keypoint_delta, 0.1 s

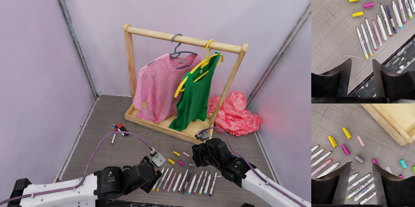R 220 738 342, -29 67 68, 91 -1 40, 43. L -7 713 236, 55 66 51, 67 1 -74, 44. Camera 864, 1 73 69, 100 -1 0

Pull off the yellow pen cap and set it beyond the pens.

R512487495503495510515496504 L502496500510494497504495505
